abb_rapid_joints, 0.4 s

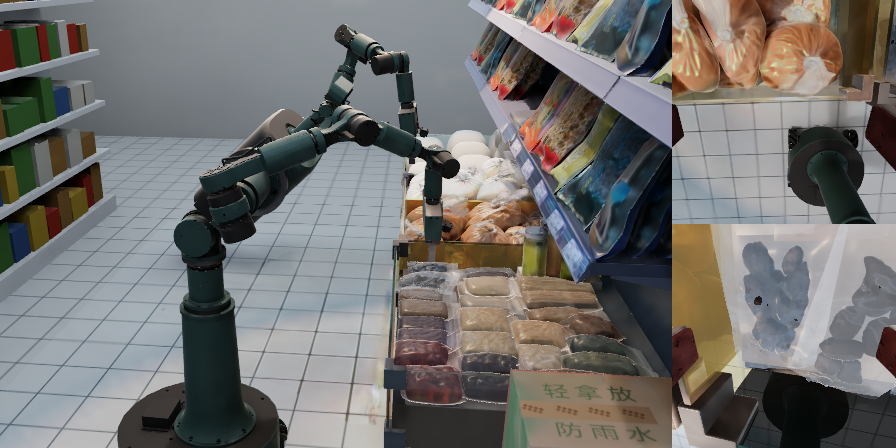R joints 64 118 103 42 6 58 23, 684 39 96, 1 19 -98, 8 -98 -19, 86. L joints -116 65 40 -109 -142 74 -55, 617 281 290, 14 -1 -99, 0 -100 1, 86. Base. Camera 687 -1754 812, -14 93 -34, 99 15 0
T_ROB_R: MoveAbsJ [63.7,118.1,103.0,41.5,5.8,58.5,22.9], vmax, fine, tool0;
T_ROB_R: g_MoveTo 86.0;
T_ROB_L: MoveAbsJ [-116.1,64.6,40.0,-109.0,-141.6,74.1,-55.4], vmax, fine, tool0;
T_ROB_L: g_MoveTo 86.0;
Set_base [0.0,0.0,0.0];

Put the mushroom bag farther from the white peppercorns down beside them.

T_ROB_R: MoveAbsJ [56.6,118.3,102.4,37.1,4.2,57.6,22.9], vmax, fine, tool0;
